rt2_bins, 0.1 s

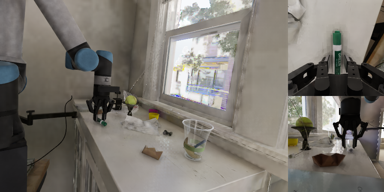R 370 29 25, 0 -1 -100, -100 9 0, 30. Camera -32 -631 248, 71 69 -13, 70 -70 11

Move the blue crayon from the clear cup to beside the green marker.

0 128 128 135 128 128 128 165
